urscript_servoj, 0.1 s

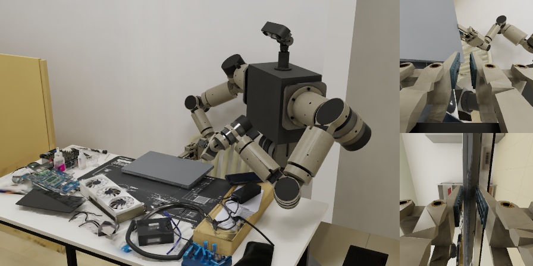R joints 144 -52 -42 106 -77 -74 43, 372 -187 20, 81 59 0, 0 0 -100, 17. L joints -132 -76 138 -108 -82 69 -22, 355 73 152, -17 -87 -47, -61 -28 74, 14. Camera 948 1613 831, -32 -88 -34, -94 34 0
servoj([2.5108, -0.8996, -0.7394, 1.8527, -1.3353, -1.2941, 0.7472]) # right
rq_move(198) # right
servoj([-2.2966, -1.3190, 2.4081, -1.8793, -1.4317, 1.2043, -0.3813]) # left
rq_move(208) # left

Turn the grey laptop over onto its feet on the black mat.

servoj([2.5250, -0.9277, -0.7275, 1.8341, -1.3043, -1.2806, 0.7499]) # right
rq_move(240) # right
servoj([-2.2635, -1.3186, 2.4412, -1.9218, -1.3645, 1.1757, -0.3671]) # left
rq_move(231) # left
